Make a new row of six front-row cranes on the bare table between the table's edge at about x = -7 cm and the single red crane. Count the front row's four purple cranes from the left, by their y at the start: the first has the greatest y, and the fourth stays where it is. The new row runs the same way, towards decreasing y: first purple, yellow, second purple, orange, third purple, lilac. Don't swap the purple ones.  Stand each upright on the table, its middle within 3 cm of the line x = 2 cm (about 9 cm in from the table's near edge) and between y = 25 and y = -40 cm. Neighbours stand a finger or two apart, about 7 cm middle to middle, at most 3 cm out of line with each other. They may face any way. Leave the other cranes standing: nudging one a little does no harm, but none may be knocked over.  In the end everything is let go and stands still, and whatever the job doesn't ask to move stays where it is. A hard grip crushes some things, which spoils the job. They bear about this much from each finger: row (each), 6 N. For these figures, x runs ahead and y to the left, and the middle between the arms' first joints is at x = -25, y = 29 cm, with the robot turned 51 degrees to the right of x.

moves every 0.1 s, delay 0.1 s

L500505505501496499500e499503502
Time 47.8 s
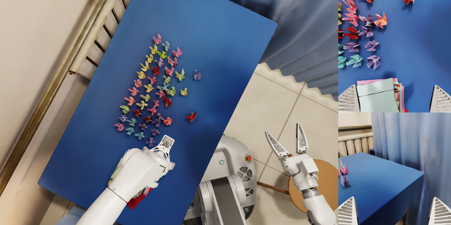C587 R611767248478538590597500524119e629714087 L487770217500600497587499452119e452642167

L498518517502486498500e497511507
L490533528502474497500e495520513
L476543529501467499500e494525515
L466543520500468502500e494524513
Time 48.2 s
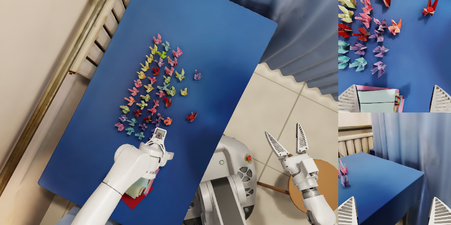C587 R611767248478538590597500524119e629714087 L484778225502600500597498475119e451646169

L471532509499477503500e496518508
L487515502499490501500e498508504
L498505499
L500501499
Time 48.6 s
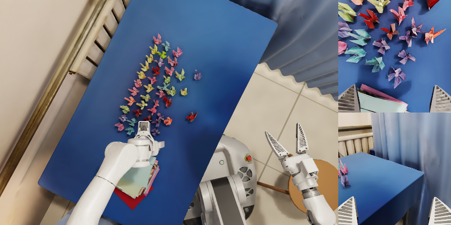C587 R611767248478538590597500524119e629714087 L475788229500600500600500500119e450652172

hold
hold
L501507500500499500460
L501512500500498500460
